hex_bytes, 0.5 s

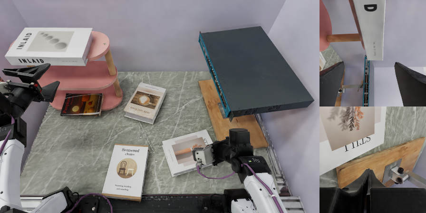R 226 734 319, -35 75 56, -21 -64 74, 0. L -376 464 449, 15 3 99, 7 -100 2, 81. Camera 844, -1 82 57, 100 1 0

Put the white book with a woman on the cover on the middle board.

5FC7847BB620821ABEFFF56C6E57CD82954E9E7182
